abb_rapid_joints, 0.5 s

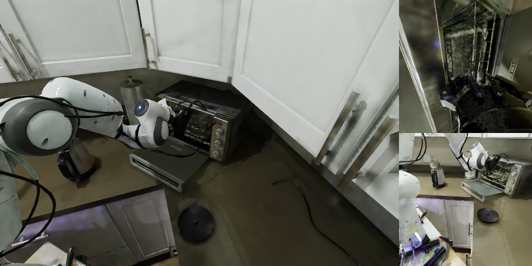R joints 22 27 -25 -114 -11 186 -64, 777 0 154, 73 -12 -68, -67 10 -74, 30. Camera 78 -391 726, 72 32 -61, 40 -91 0
MoveAbsJ [22.4,27.5,-24.9,-114.0,-11.2,186.4,-63.8], vmax, fine, tool0;
g_MoveTo 30.0;

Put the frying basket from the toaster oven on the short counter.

MoveAbsJ [20.8,28.1,-22.9,-113.7,-8.4,187.7,-66.6], vmax, fine, tool0;
g_MoveTo 29.7;
